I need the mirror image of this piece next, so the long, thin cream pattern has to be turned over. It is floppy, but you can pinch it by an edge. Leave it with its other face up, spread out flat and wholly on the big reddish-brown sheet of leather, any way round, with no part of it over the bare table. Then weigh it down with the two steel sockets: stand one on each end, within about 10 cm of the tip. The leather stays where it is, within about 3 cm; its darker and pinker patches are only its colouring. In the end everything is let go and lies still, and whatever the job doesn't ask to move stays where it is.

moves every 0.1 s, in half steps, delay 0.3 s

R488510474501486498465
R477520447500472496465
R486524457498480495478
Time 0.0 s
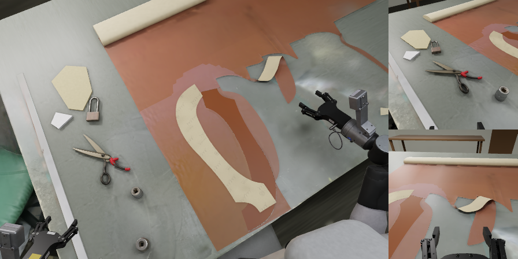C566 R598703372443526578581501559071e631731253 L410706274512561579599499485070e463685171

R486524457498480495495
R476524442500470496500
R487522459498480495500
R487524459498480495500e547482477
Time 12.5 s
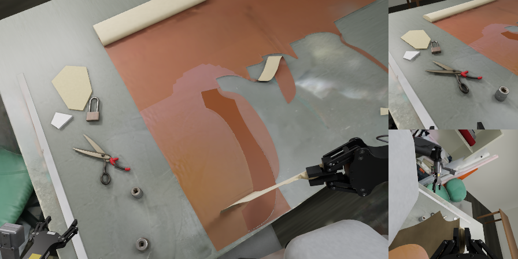C566 R543600277407535490465424554009e647637314 L410706274512561579599499485070e463685171

hold
hold
hold
hold
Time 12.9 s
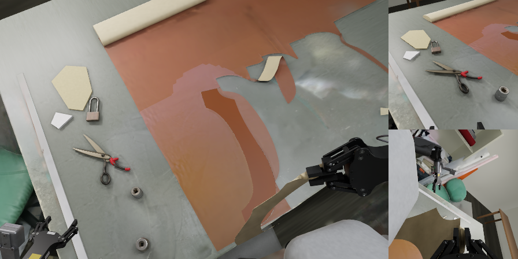C566 R543600277407535490465424554009e647637314 L410706274512561579599499485070e463685171

hold
hold
hold
hold
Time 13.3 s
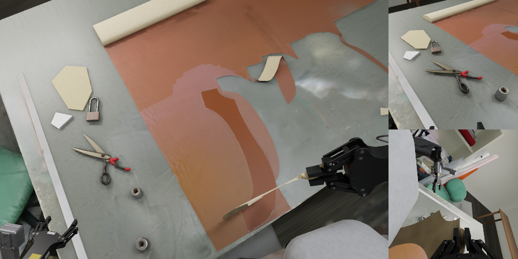C566 R543600277407535490465424554009e647638314 L410706274512561579599499485070e463685171

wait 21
R492496529
R485490558500502500492
R489494547
R489516541496504499492
R485532552e521520495
R481542563496504499492e525526496
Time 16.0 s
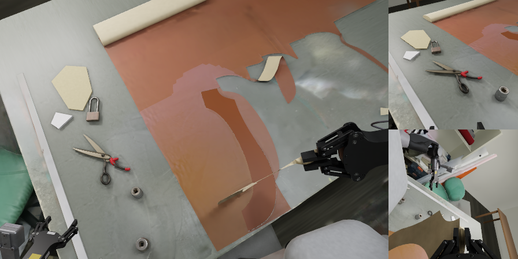C566 R541599284407535491466423555009e648639314 L410706274512561579599499485070e463685171

R483550558496506499492
R484558549
R483562547
R489542530
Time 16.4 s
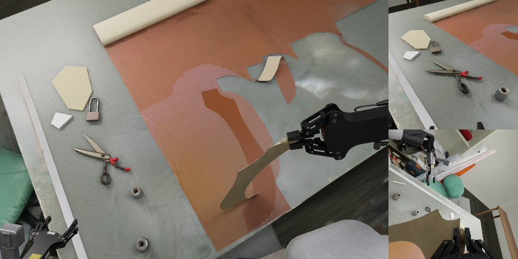C566 R539604294406535493467424556009e651642314 L410706274512561579599499485070e463685171

R489542530497502497492
R484550539
R481562546496502499492
R490542528
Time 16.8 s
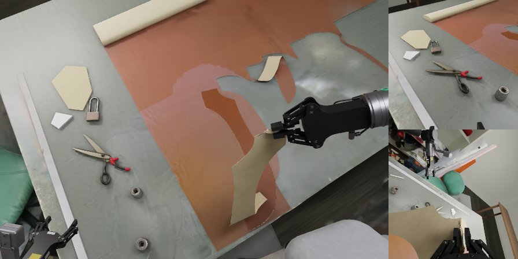C566 R536614302407535494468424556009e653649314 L410706274512561579599499485070e463685171

R490540528496502499492
R484548539
R481562546499504497492
R489542530
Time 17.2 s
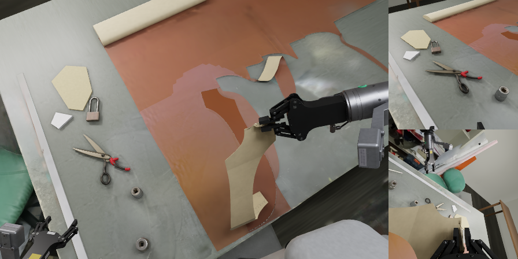C566 R533623309406535494469425558009e654654314 L410706274512561579599499485070e463685171

R488538527496502499492
R484546539
R481558551496504499492
R488538532
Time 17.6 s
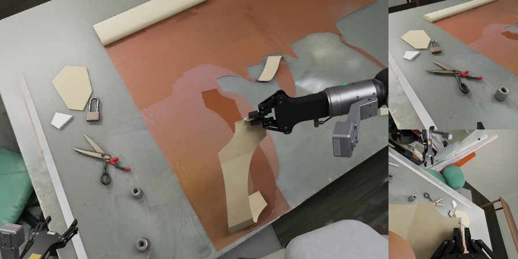C566 R530631317406535496469425558009e655658314 L410706274512561579599499485070e463685171

R487538529496504499492e492524505
R482544542498506499492e487530506
R478556549496504500492
R487536529
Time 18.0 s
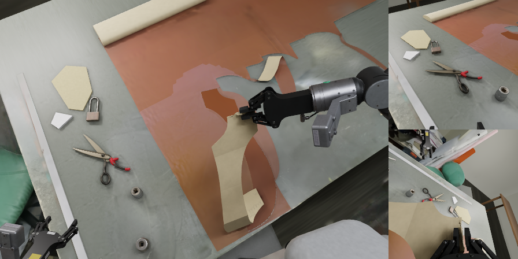C566 R527639324407536499471425560009e654662314 L410706274512561579599499485070e463685171

R486538531494504498492
R482544542496506499492
R478556547496506499492
R487538529
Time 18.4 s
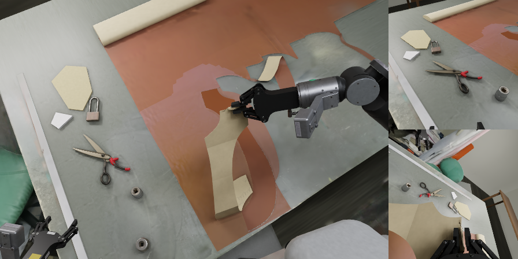C566 R524647332406535501473426562009e652666315 L410706274512561579599499485070e463685171

R487536529496502499492
R482544542497504501492
R479556550496506500492
R487540529
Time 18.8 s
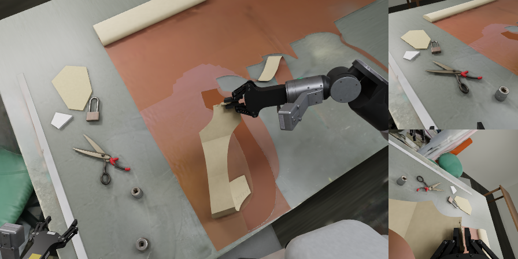C566 R521655340407536503474427564009e651669316 L410706274512561579599499485070e463685171

R487538529496504499492
R481544540
R478558547496506499492e472530507
R486538531e482524504
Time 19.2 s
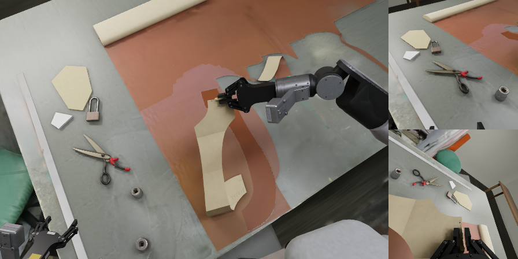C566 R517663348406535505477428565009e648672316 L410706274512561579599499485070e463685171

R486536527496504500492
R483542541497506501492
R478558547496508499492
R485540529
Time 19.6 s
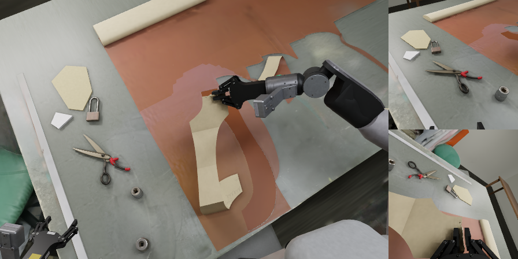C566 R514671355407535508479429567009e644675317 L410706274512561579599499485070e463685171

R486538527498504499492
R483546541497506501492
R481560546496508500492
R488540527
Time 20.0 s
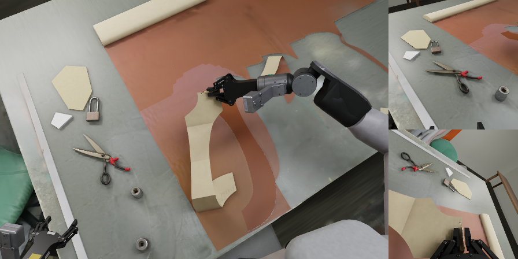C566 R511678362407535511481430569009e641678318 L410706274512561579599499485070e463685171

R486540527496504499492
R481546540498506499492
R479560546496508499492e461528501
R488540526e473522499
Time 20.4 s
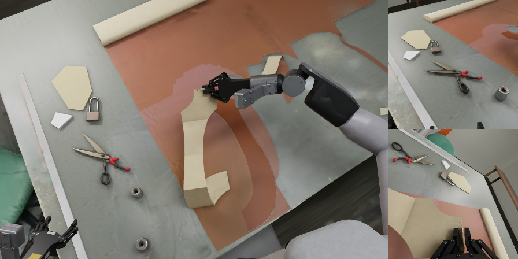C566 R508687371407535515485431570009e636681319 L410706274512561579599499485070e463685171

R487538525496504500492
R484546539497506501492
R480560544496508499492
R487542525
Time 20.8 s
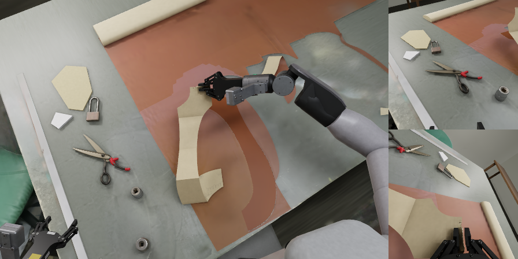C566 R505695378408535518488431572009e630684319 L410706274512561579599499485070e463685171

R487540525498504499492
R484550537497506501492
R482560538496506499492
R487544523
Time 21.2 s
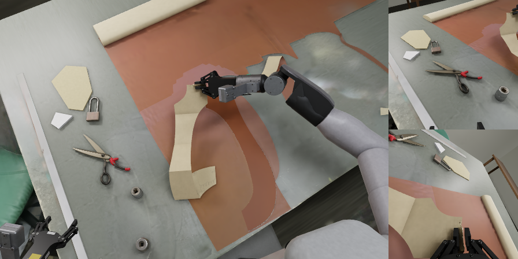C566 R502704385409535522491432573009e624686319 L410706274512561579599499485070e463685171

R489534517498504499492
R491530520
R491532518500504500492
R493526514
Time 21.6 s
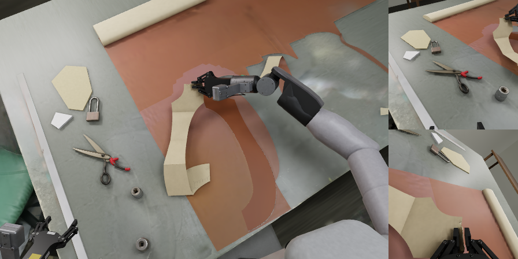C566 R500713392410536524494433574009e617687319 L410706274512561579599499485070e463685171

R493522508
R495520509498502499492
R495516509
R495512507
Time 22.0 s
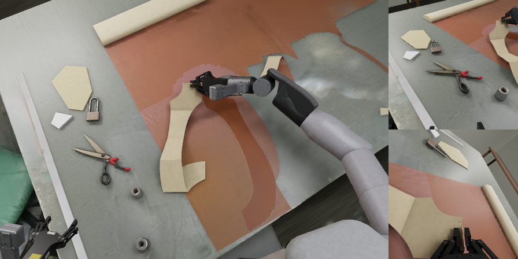C566 R498717395410535526495433574009e613688319 L410706274512561579599499485070e463685171

R495512507
R495512507
R496508505
R497504501
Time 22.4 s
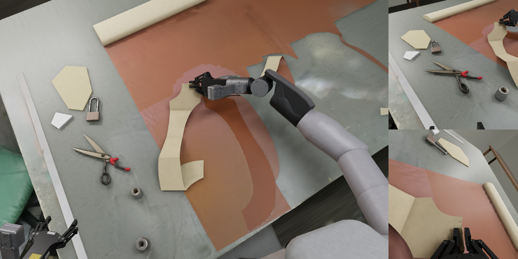C566 R498720396410536527496434575009e610688319 L410706274512561579599499485070e463685171

hold
hold
hold
R504456489
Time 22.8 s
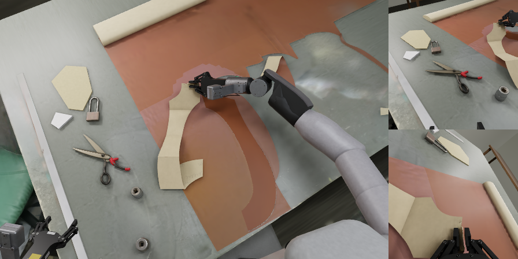C566 R497721397410536527496434575009e609687319 L410706274512561579599499485070e463685171

R508410479500498496492
R509378476503492499492
R509372476504488500492
R513380471504488500492
R514378467506488502492
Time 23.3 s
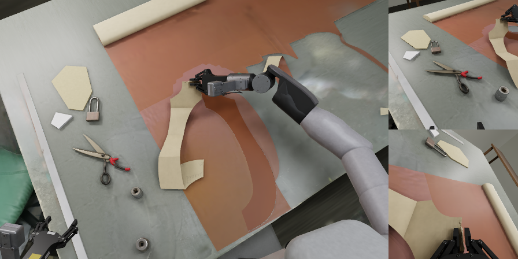C566 R498711394411538525493435575009e614685320 L410706274512561579599499485070e463685171

R519388454506488502492e528482504
R523394443504488501492e532488501
R523400432504488501492
R523404432504490500492
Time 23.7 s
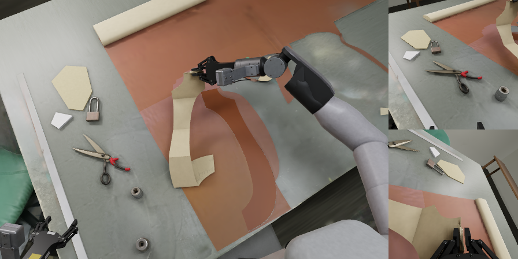C566 R501685386409538518486432572009e621677322 L410706274512561579599499485070e463685171

R524404428504490501492
R524404428506490502492
R526406429504490500492
R524406428500490500492
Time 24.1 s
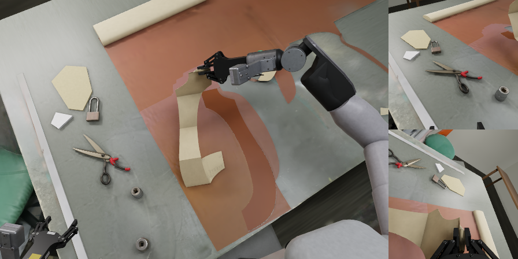C566 R505669374408538512481432571009e626674323 L410706274512561579599499485070e463685171

R526410422500492500492e513476500
R529418415500492500492
R525438420500492500492
R523456432501494498492
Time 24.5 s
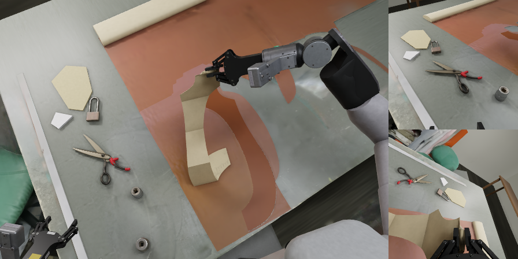C566 R510651359408538506476432569009e631669323 L410706274512561579599499485070e463685171

R522466435501494498492
R516476457
R516478457500496500492
R519476443498494499492
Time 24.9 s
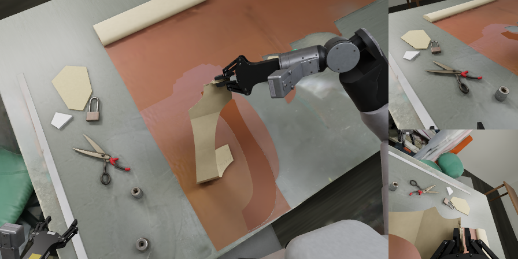C566 R515640344408539501472433568009e634665322 L410706274512561579599499485070e463685171

R522468434500492500492e525476494
R516478457e524476494
R516480461
R521478444500496500492
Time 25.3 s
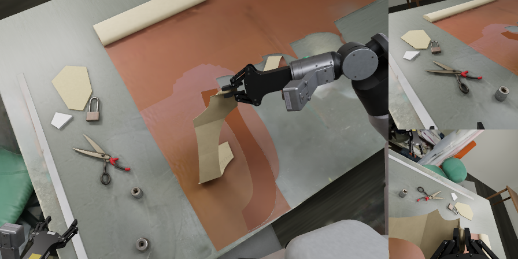C566 R519634331408539496468434568009e637663322 L410706274512561579599499485070e463685171

R523468432500492500492
R516478457
R515478454502496501492
R519478443500496500492
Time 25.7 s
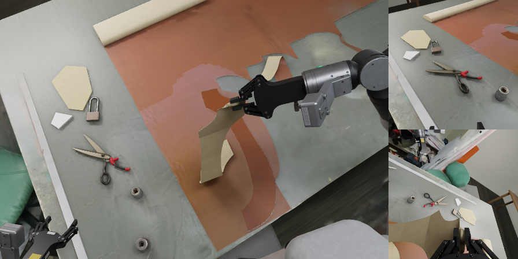C566 R523630321409540493466434567009e640660321 L410706274512561579599499485070e463685171

R523472432500494500492e515474493
R517480455e515476493
R517482459503498499492
R521482444501496498492
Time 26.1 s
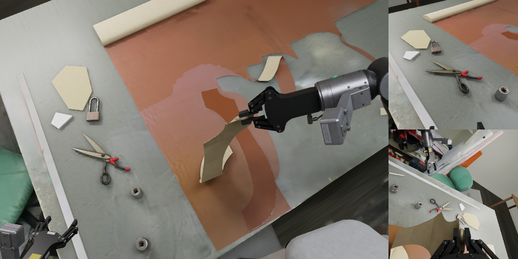C566 R526625310409540489464435567009e641657320 L410706274512561579599499485070e463685171

R523476432502494501492
R515482452
R515484454
R520482441
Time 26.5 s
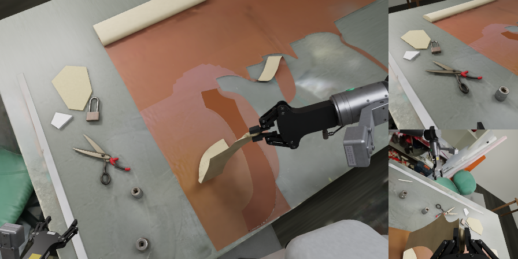C566 R530621300409540487462435566009e643653319 L410706274512561579599499485070e463685171

R524476430e509470493
R515482452e514472490
R516484457
R521484444
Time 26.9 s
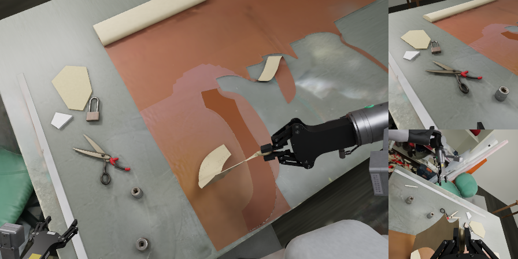C566 R533618290409540487462435566009e643651319 L410706274512561579599499485070e463685171

R524478430
R515484452
R508484467e518470485
R506480472e525464479
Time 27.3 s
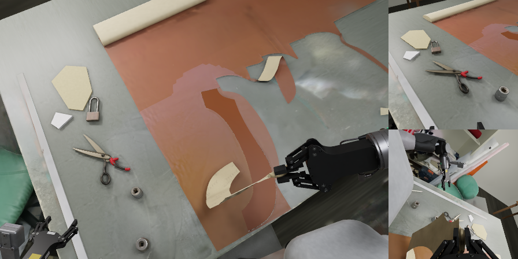C566 R537614278409540487462435566009e644645318 L410706274512561579599499485070e463685171

R507470486
R507466488
R508460479
R511454470e512452474
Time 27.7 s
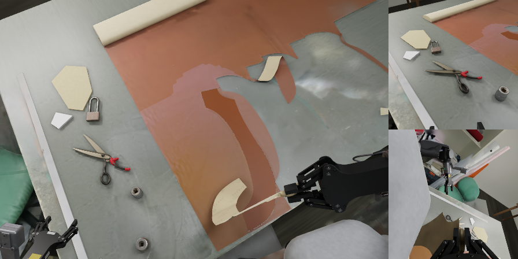C566 R539611273409540487462435565009e645639316 L410706274512561579599499485070e463685171

R509462476e524456470
R505470491
R497482503
R492490510
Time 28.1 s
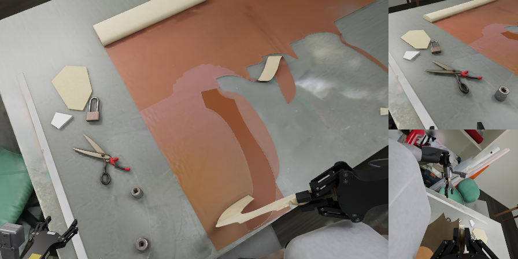C566 R540604268410540486461435565009e645632313 L410706274512561579599499485070e463685171

R483506534e524500487
R476520553499502502492e529512490
R481522557499508502492
R481532551500506500492
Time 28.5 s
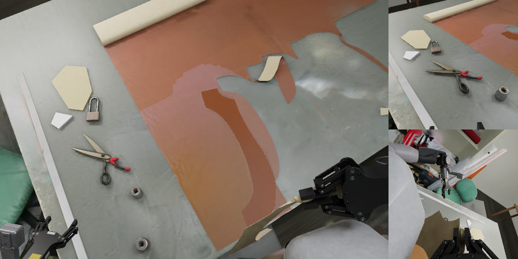C566 R538601270409540486461434564009e647630311 L410706274512561579599499485070e463685171

R478538554502504501492
R480536548502504501492
R483540547500504500492
R481544551501504503492
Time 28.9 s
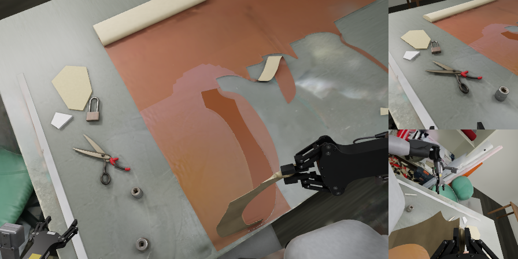C566 R534606282408538491465432565009e651633310 L410706274512561579599499485070e463685171

R481550557501506503492
R489536534
R489534534
R485540546502502501492
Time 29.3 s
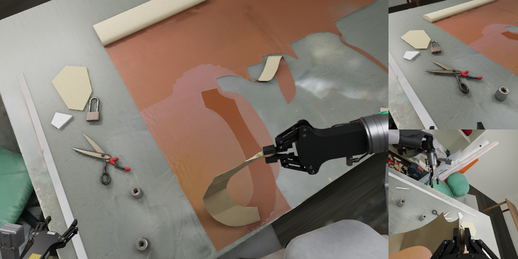C566 R531612291407537494469431565009e652638311 L410706274512561579599499485070e463685171

R483550558502506501492
R489534534
R491534535
R487540546502502501492
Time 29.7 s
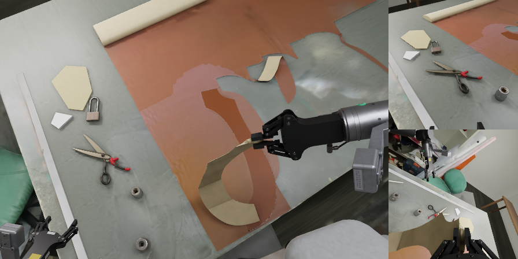C566 R528619300407536497471429564009e654643312 L410706274512561579599499485070e463685171

R487550559499506502492
R493534538e500528506
R493534536500502500492e497528508
R487538546502502501492
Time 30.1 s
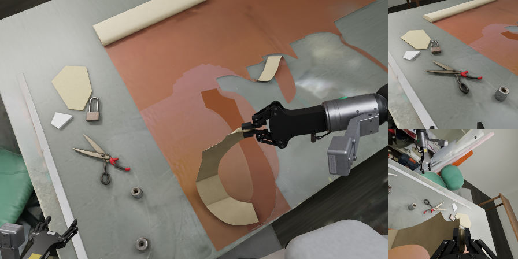C566 R525626308406535500473428564009e655647312 L410706274512561579599499485070e463685171

R487548559500504500492
R492532540
R496530541499504502492
R493532555503504503492
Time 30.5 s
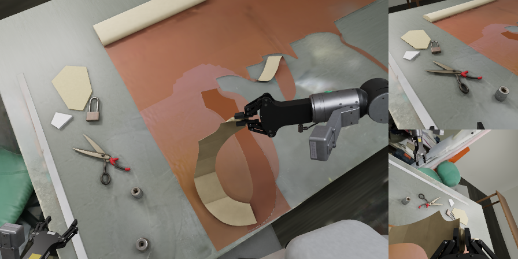C566 R523634319406533503476426563009e655652313 L410706274512561579599499485070e463685171

R491544565502506501492
R493530542
R494530540500502500492e493524506
R493532553501504503492e492528505
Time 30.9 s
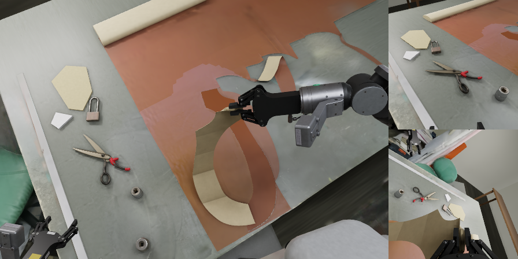C566 R521639327405532506478425562009e655655313 L410706274512561579599499485070e463685171

R494542564499506502492
R496530541
R495530543
R491532554502504501492
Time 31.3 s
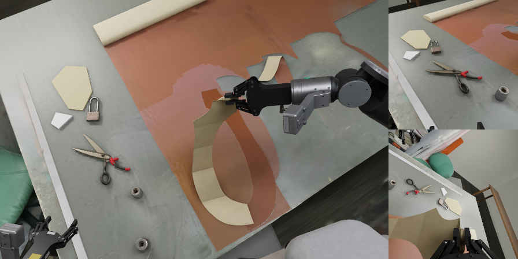C566 R520646339405531509481423561009e654659314 L410706274512561579599499485070e463685171

R491542565502506501492
R494530538
R493532542
R489534553502500501492
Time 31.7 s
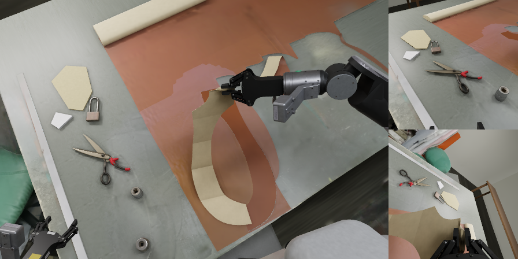C566 R518652349405530512483422560009e652662315 L410706274512561579599499485070e463685171

R489544564
R494530540e480524508
R493534538500502500492e480526508
R488540545502500501492
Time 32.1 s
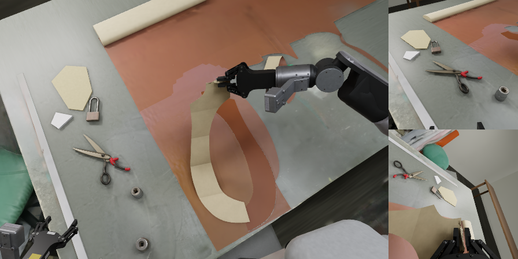C566 R517658359405529513484421559009e649664317 L410706274512561579599499485070e463685171

R486554555502500501492
R491536537
R492540533
R489546541502500501492
